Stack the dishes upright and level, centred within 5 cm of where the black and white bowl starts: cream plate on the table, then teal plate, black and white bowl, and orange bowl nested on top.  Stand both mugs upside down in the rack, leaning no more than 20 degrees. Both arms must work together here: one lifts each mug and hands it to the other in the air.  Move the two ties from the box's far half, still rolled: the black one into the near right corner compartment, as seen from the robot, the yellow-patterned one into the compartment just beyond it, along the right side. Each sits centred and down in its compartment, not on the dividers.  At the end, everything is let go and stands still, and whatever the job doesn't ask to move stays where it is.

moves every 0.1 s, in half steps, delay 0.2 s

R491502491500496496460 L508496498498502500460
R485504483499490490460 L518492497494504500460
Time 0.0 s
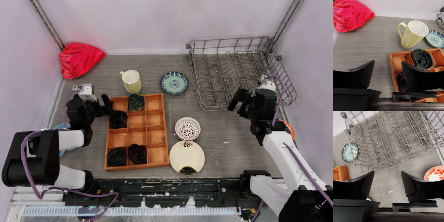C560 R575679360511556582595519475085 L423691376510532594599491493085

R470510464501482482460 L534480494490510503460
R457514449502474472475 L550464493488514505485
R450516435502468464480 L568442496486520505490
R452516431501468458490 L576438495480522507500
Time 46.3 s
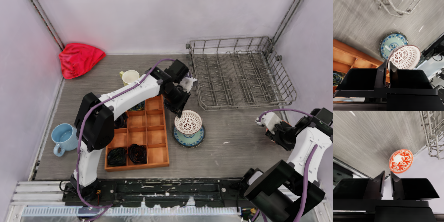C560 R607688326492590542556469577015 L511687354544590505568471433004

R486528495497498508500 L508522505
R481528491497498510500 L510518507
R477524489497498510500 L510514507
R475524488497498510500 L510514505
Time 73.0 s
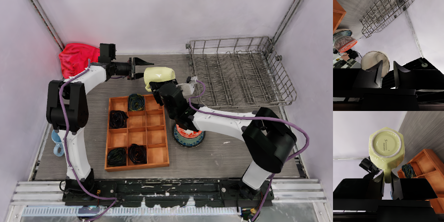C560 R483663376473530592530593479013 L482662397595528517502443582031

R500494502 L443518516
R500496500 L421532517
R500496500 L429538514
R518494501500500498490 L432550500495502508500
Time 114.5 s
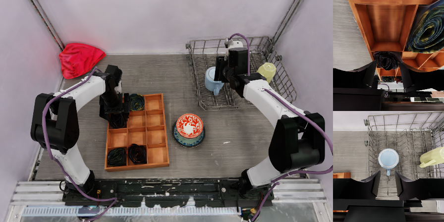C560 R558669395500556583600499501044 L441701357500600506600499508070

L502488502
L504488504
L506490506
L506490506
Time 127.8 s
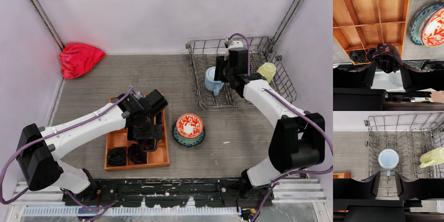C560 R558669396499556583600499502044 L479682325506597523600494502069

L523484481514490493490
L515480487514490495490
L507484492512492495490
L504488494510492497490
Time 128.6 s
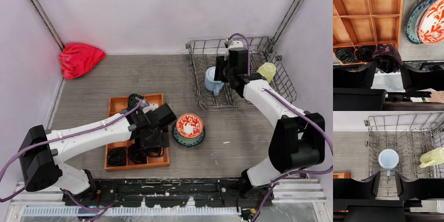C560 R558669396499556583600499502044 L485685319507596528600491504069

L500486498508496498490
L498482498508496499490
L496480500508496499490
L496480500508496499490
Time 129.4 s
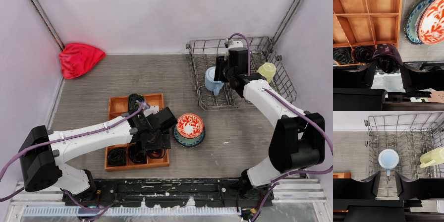C560 R558669396499556583600499502044 L486687319508595530599491505069

L496484500
L500490500
L502496502
L506498502
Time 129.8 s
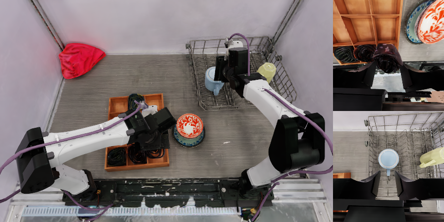C560 R558669396499556583600499502044 L485685319507595532599490505069

L506498504
L506498502
L504500502
hold
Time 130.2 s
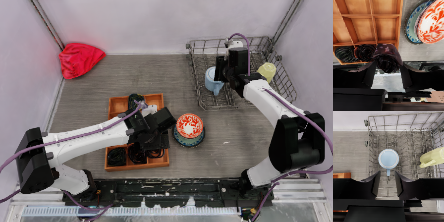C560 R558669396499556583600499502044 L485684319508594532599490505069

hold
L502504500
L502504500
hold
L502514498
L504526496
L504536494
L501544490
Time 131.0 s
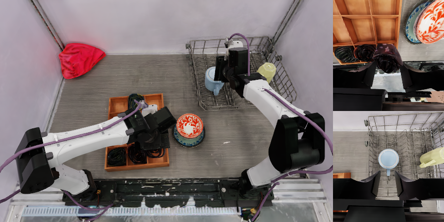C560 R558669396499556583600499502044 L485684319508594532599490505069

L495544488
L493534486
L491526483
L489522479
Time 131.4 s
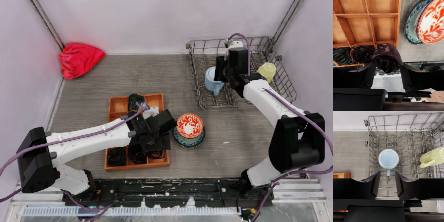C560 R558669396499556583600499502044 L486687318509594532599489504069

L487520477
L487514481
L487512487
L490510493
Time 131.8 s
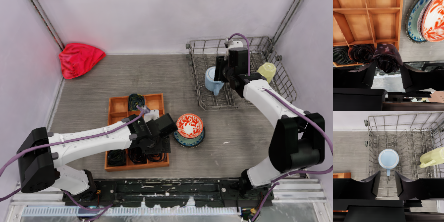C560 R558669396499556583600499502044 L486690316508595531599490504069

L490508495
L490506495
L490506495
L490506495
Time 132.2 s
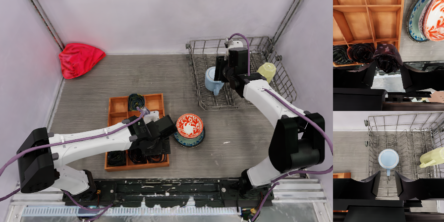C560 R558669396499556583600499502044 L486690316508595531599490504069

L490506495
L490506495
L492504497
L496504496
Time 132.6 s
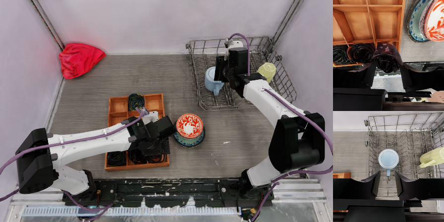C560 R558669396499556583600499502044 L485691315508594532599490505069

L498502496
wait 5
L498502496
L500506496498500504490
L500510496
L502516496497498508490
L502522498497498510490
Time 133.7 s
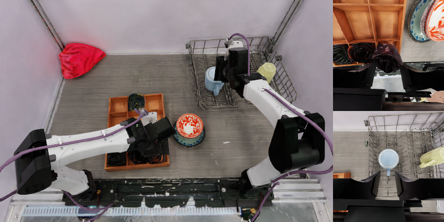C560 R558669396499556583600499502044 L484691315508594532599490505069

L502528502491498513490
L504530502485498511490
L506528506477500509490
L507524510470500508490
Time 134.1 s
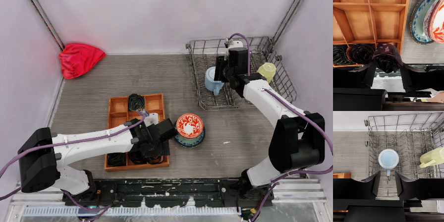C560 R558669396499556583600499502044 L485694315505595532600493506069

L507518510468500506490
L506510504476504503490
L504508504478506501490
L506506506478506499490
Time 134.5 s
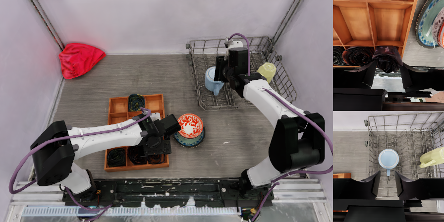C560 R558669396499556583600499502044 L485698316500598522600498509069

L507510512474504500490
L507510512474504502490
L507506510480506499490
L506498508488506499490
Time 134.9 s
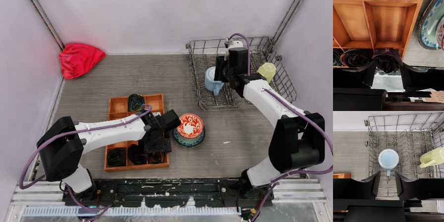C560 R558669396499556583600499502044 L485700317499599513600500510069

L506494506492506497490
L506494508496504498490
L506494508496504498490
L506494508
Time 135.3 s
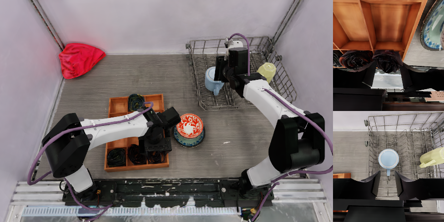C560 R558669396499556583600499502044 L485701317498600508600501509069

L506496508
L502500506
hold
hold
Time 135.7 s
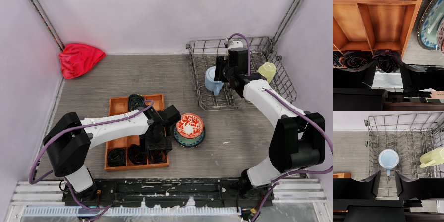C560 R558669396499556583600499502044 L486700318499600507600500507069

hold
hold
L500500502500498500514
L500500502500498500513
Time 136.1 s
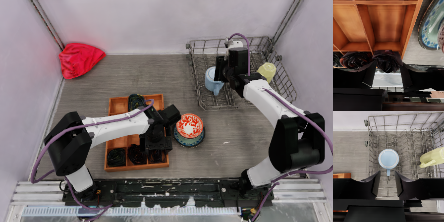C560 R558669396499556583600499502044 L486700318499600506600500507069

L500500502500500500512
hold
hold
hold
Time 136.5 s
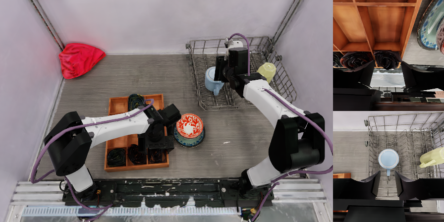C560 R558669396499556583600499502044 L486700318499600506600500507081

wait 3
L498482498
L498466498
L496442506
L493428516
L478432539
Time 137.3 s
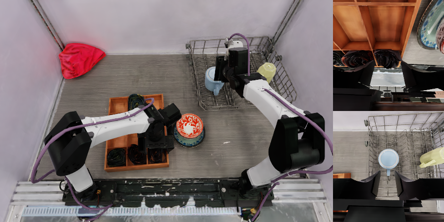C560 R558669396499556583600499502044 L486698318499600506600501507081

L464446558
L460462559
L458476563
L464486564500506502500
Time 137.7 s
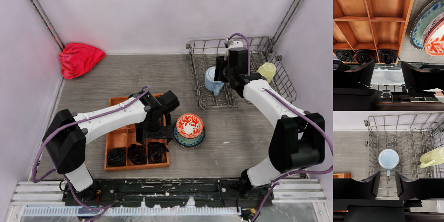C560 R558669396499556583600499502044 L484690326500600507600500509081

L462494572498506502500
L473498552498506502500
L473498554498508500500
L473496556498508500500
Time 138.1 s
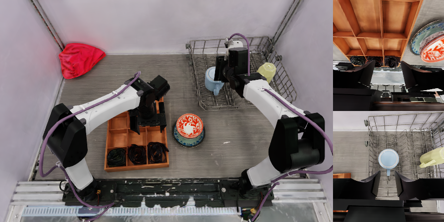C560 R558669396499556583600499502044 L478687338499600507599500510081

L470494572500506498500
L476496558
L475496556
L478496558500508500500
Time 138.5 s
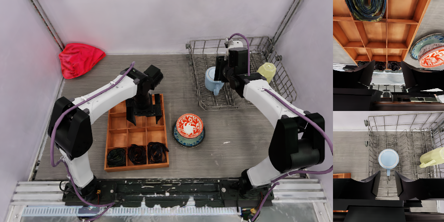C560 R558669396499556583600499502044 L473687348499600506599501510081

L475494576500506500500
L478498558
L471498554
L471496554498506500500
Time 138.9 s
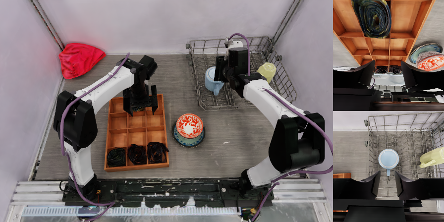C560 R558669396499556583600499502044 L470687358499600507600500509081

L472494568498506500500
L475496556
L475502542
L482500529496506500500
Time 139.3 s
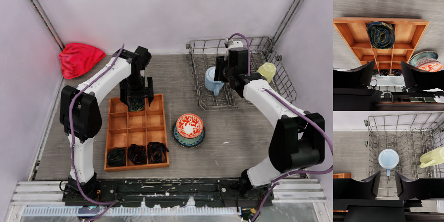C560 R558669396499556583600499502044 L465687369499600507600501509081

L486498531
L486500531
L487502523
L491502517
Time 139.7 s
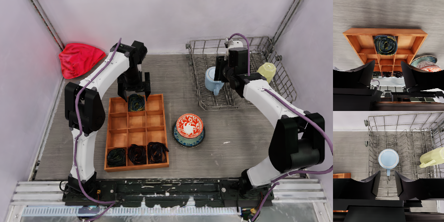C560 R558669396499556583600499502044 L462687376498600507600501508081

L497504510
L498510506
L498514504
L499516508
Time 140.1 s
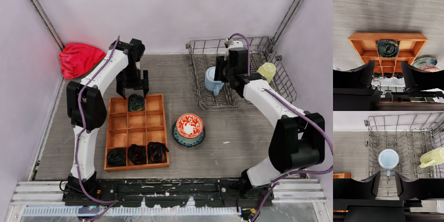C560 R558669396499556583600499502044 L460688378498600506600502507081

L499518508
L500516506
L502512506
L504508504
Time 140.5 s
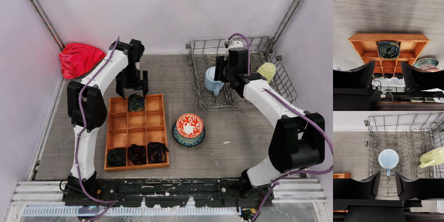C560 R558669396499556583600499502044 L459689379497600505600502507081

L504508504
L504508502
L504508502
L502506500
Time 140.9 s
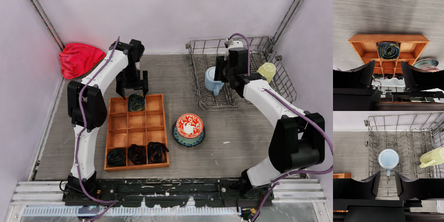C560 R558669396499556583600499502044 L460689379498600506600502507081

L502504498
hold
hold
hold
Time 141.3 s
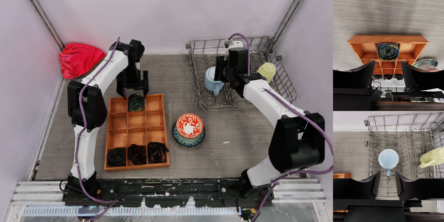C560 R558669396499556583600499502044 L460690380498600506600501507081

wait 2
L500518498
L500532496
L500538496
L502530504
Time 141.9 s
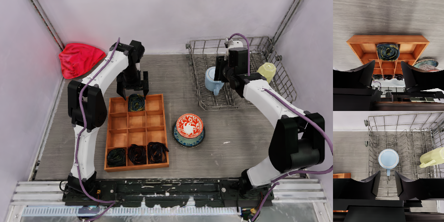C560 R558669396499556583600499502044 L460692379498600505600502507081

L505520512508500498500
L507516512508500496500
L504514508508500498500
L504508508506500498500
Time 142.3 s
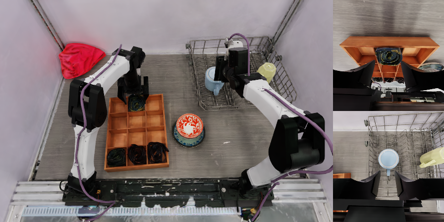C560 R558669396499556583600499502044 L459698378497600503600502507081

L505500510508500498500
L505498510506500498500
L502500508506500500500
L502504508506500500500
